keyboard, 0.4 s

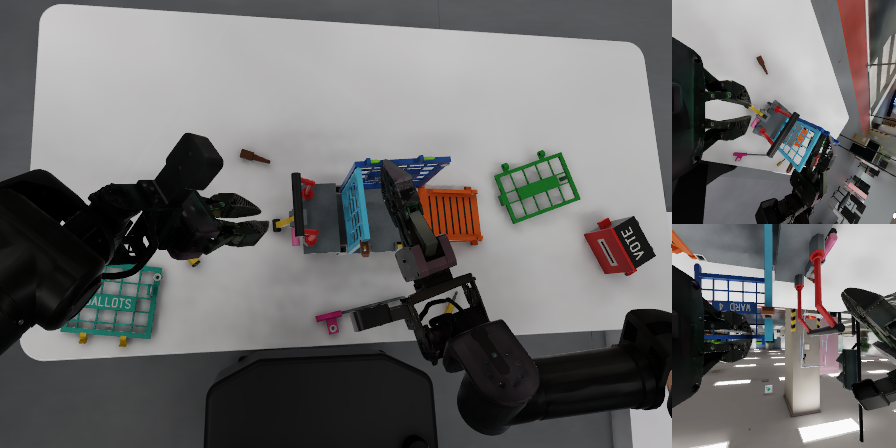R 193 649 191, -34 5 94, -2 -100 5, 8. L 11 728 124, 67 72 18, 53 -30 -79, 20. Camera 843, 17 97 16, 98 -18 0

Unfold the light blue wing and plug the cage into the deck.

R> d1 r1 i2 e1 j1 x8 L> a3 f30 w4 i1 e1 j3 x1
